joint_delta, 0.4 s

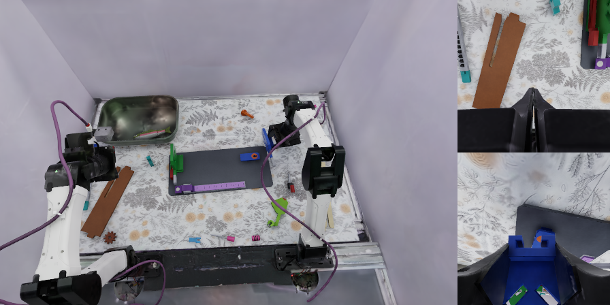R joints 2 126 108 -66 -6 80, 444 -239 80, 11 10 -99, -97 -21 -13, 52. L joints 6 69 74 -61 3 4, 270 326 226, 57 1 -83, 2 -100 0, 0. Camera -81 -27 966, 48 -3 -88, -4 -100 1

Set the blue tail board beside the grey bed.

R481511440518404565459
